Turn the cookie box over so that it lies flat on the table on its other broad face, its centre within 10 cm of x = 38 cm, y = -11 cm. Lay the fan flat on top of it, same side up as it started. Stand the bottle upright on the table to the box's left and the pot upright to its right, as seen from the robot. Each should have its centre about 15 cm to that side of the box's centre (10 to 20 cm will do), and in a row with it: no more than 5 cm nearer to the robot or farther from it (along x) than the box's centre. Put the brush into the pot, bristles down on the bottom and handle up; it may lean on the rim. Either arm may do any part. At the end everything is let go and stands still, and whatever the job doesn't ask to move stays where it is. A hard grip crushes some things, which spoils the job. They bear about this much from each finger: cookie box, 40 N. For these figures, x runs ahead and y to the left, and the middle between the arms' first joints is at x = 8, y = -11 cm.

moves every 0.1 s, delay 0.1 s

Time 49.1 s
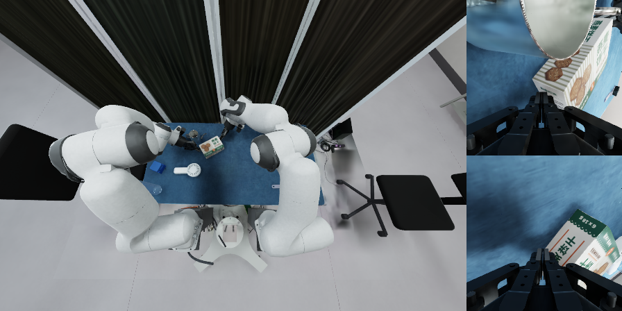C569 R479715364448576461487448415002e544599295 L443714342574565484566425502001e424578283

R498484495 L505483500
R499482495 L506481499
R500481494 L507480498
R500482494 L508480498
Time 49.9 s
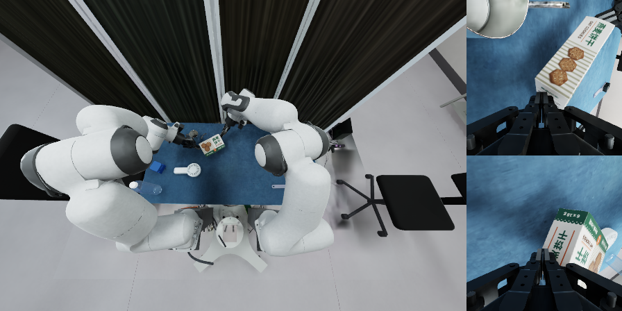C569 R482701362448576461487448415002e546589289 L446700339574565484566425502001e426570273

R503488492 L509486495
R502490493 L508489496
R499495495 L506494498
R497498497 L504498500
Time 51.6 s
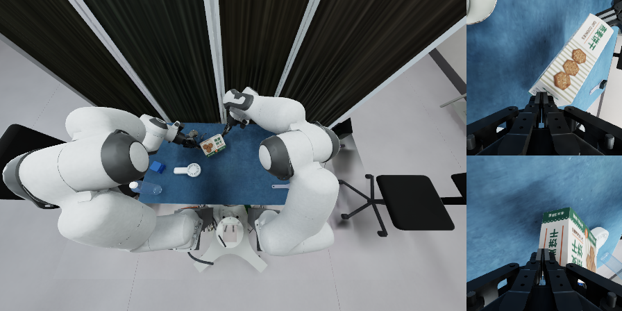C569 R486696360447577464486450415002e548583285 L449695337573567484567426499001e427566268

R522495482510510506499 L527494503510510506499
R525498479512511506499 L530496501511510505499
R523499478512511506499 L530498501512511505499
R510499485507507504499 L521499501507506502499
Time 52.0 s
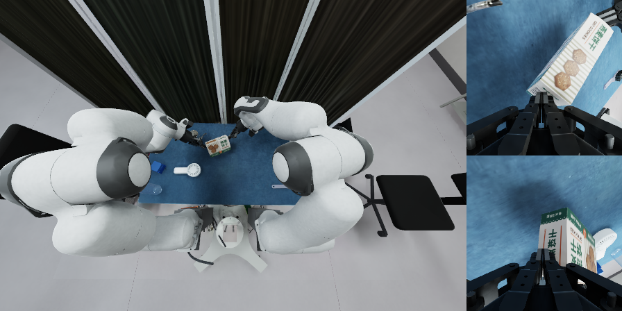C569 R497695354438577484476462411002e553572274 L458694338564575484571434478001e432563263

R510501483507506504499 L522501499507506502499
R513503483509507504499 L524503498510509502499
R514504481508507504499 L525502498508507502499
R512507478507505503499 L524505493506505501499
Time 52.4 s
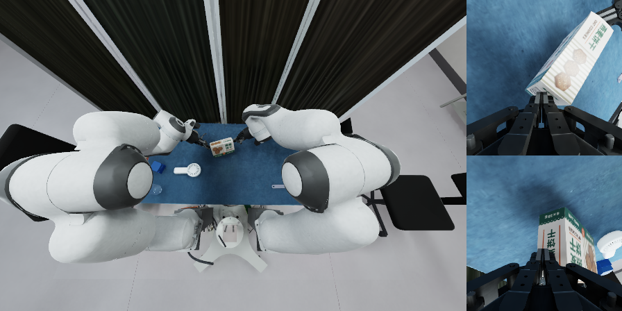C569 R506696348433575501467472410002e556566266 L465695337559580487571441461001e434562260

R506509480508506503499 L519510491508506500499
R506510480506505502499 L519509490506505500499
R503507479503502501499 L517507487503503500499
R497503484502500502499 L512503487
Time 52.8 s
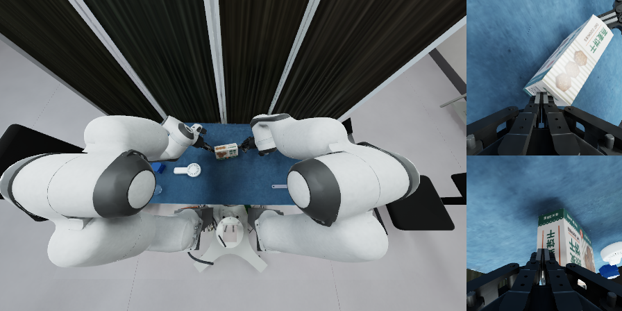C569 R513700340433573514461480410002e557563260 L470699332556582490569446451001e437561258

R497505472 L513504476
R500504465 L515503469
R499503463 L513502467
R499502464 L513501466
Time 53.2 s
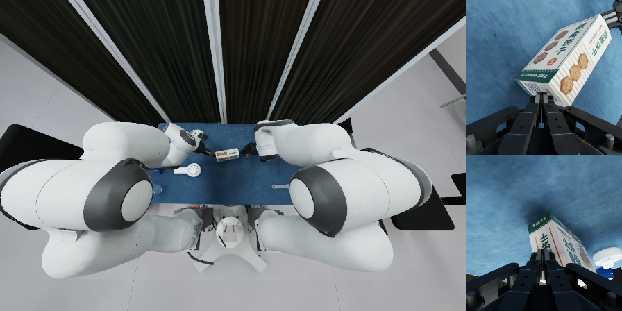C569 R515702331432572516460481410002e557561256 L472701323557582490569447451001e437559254

R499504462 L513503465
R499505462 L513504465
R498508465 L512507469
R498509468 L513508471
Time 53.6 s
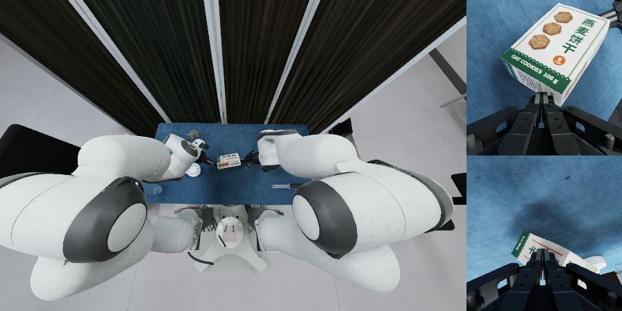C569 R517704317433572515460481410002e556559250 L475703309556582490569447451001e438557247

R496506481 L511505484
R495508485 L511507489
R495510487 L510508491
R496514482 L511512486
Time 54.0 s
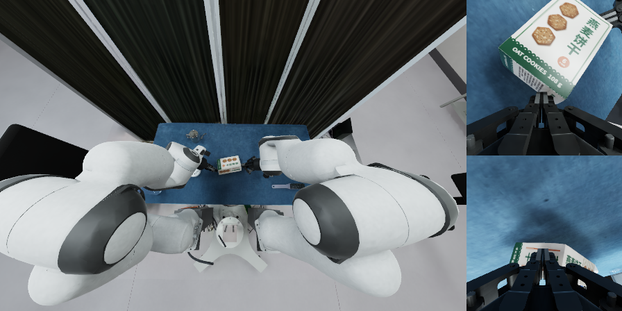C569 R518708309433572515460482410002e556558249 L476707301556582490569447451001e439557246

R495507490 L510506493
R494505496 L509504498
R493506495 L508505497
R493509493 L509507496
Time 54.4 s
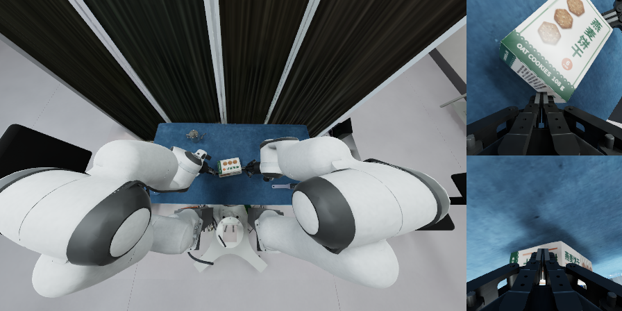C569 R519711305433572515460481410002e556559252 L476711297556582490569447451001e440558248

R494507494 L509505497
R494503497 L509502499
R494504497 L509502500
R494505496 L508504499
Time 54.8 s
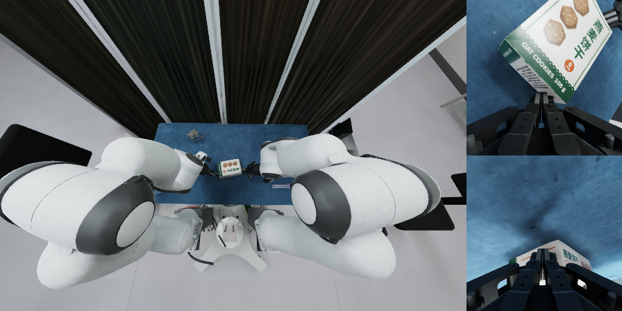C569 R519714304433572515460481410002e557561255 L477714296556582490569447451001e441559251

R494507496 L508505499
R494505497 L508503500
R494502498 L508500501
R494500498 L508499501
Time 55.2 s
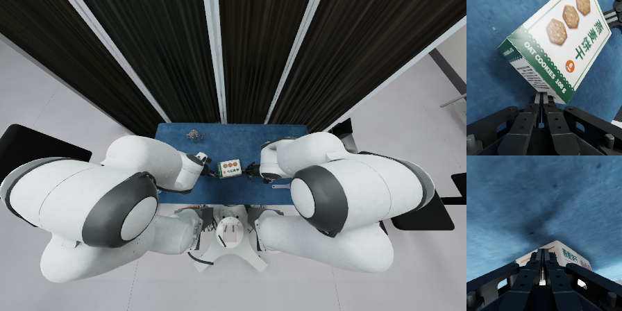C569 R519716303432572515460482410002e557561257 L477715295556582490569447451001e441559252

R494500498 L508499501
R494500498 L507499500
R494500498 L506499500
R494500498 L506499500
R494500498 L506499500
R494500498 L506499500
R494500498 L506499500
R494500498 L506499500
R494500498 L506499500
R494500498 L506499500
R494500498 L506499500
R494500498 L506499500
R503499499 L497494499500502499499
R512497501498499501499 L489488498
R518486502 L485471497
R520476504 L485459497
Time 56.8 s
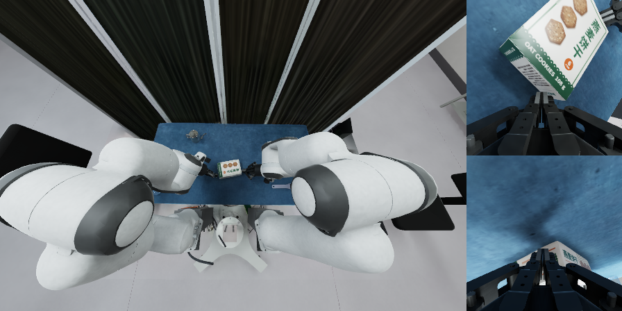C569 R523714304431571514461480410002e557560252 L473710295557582490568447449001e439557244

R516462501500500499514 L483460499504506503514
R516456499499500497505 L476470502508512507512
R529454499498500492518 L461484505511518512527
R540455498496500487510 L451489508513523514518
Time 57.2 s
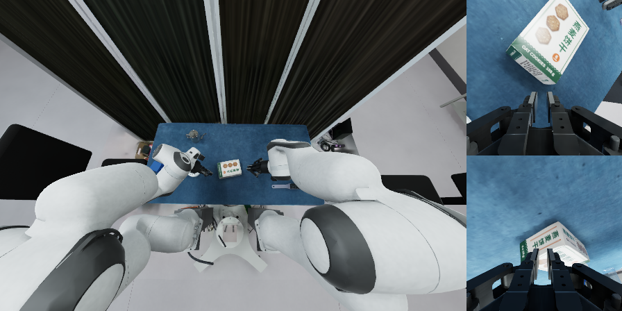C569 R529699304434574514460481410011e556556234 L466698296550586491564457436014e435555226

R546458498495500485528 L444495509513525516535
R546458498496500485519 L444498509512526516526
R547460498496500485530 L444502509510527517534
R548460498496500485524 L444504508509527517525
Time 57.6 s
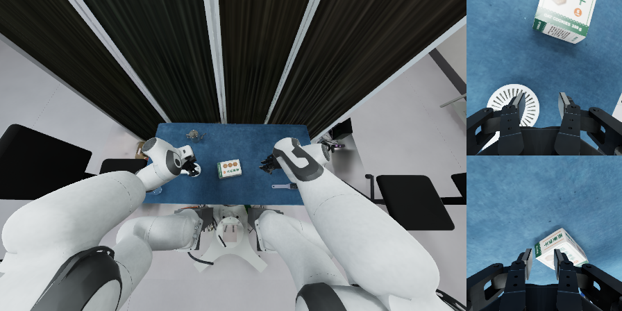C569 R547682304451587510456486411032e549557207 L444695301526596495540484410046e435555219

R548460499496500485531 L448510508506526517517
R548460500496501485522 L452516508505525516508
R548461499496501485527 L469521506502516511500
R548461499496500485519 L482521503501507505500
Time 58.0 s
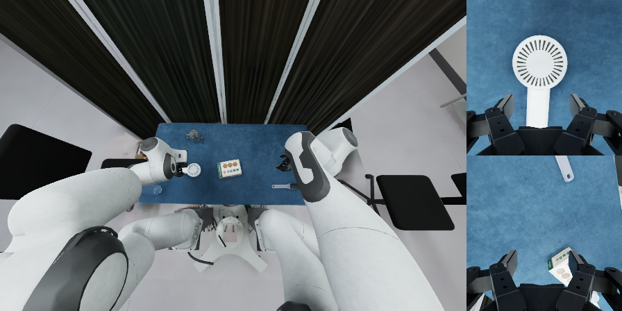C569 R567665304471595506454491412067e541561198 L424700304503600499507499400068e436555224

R548462499496500485515 L495512501500503502500
R547462500496500485506 L498503502
R538469500497500489500 L499499500
R529476500498501493500
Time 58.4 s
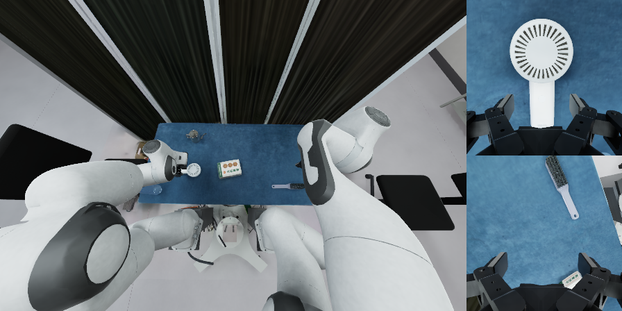C569 R585650303491600501453497412085e536562198 L422704305500600500502500400068e435555231

R526481500499500495500
R528480500499500495500
R518487500499500497500
R507496500
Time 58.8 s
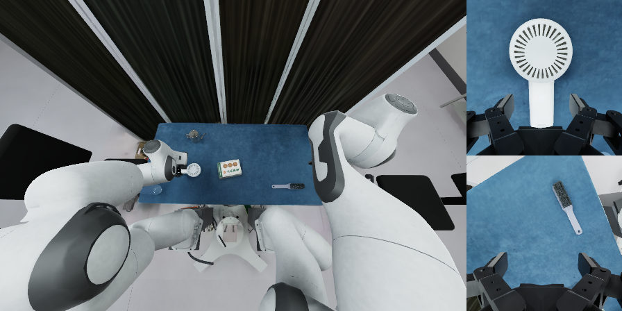C569 R596642303499600499452499412085e536562200 L422704305500600500502500400068e435555231

hold
hold
R502498501
R502498501
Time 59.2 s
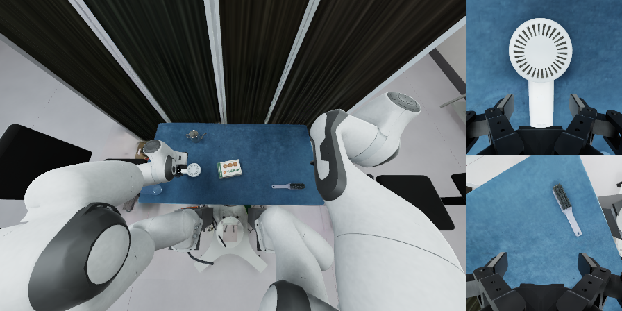C569 R596642303499600499452498412085e536561201 L422704304500600500502500400068e435555231

hold
hold
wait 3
L499507500
L498514500
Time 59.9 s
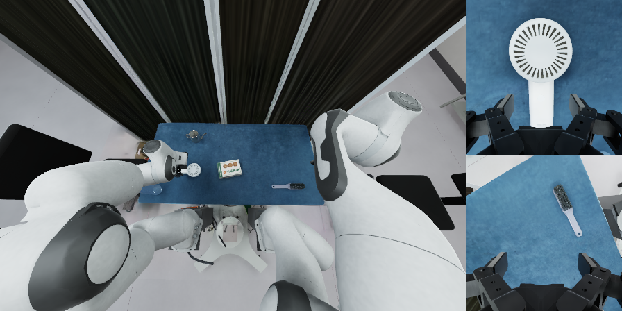C569 R596641303499600499452499412085e536561201 L422704304500600499502499400068e434555232

L498522501
L499524501
L500520501
L500515501
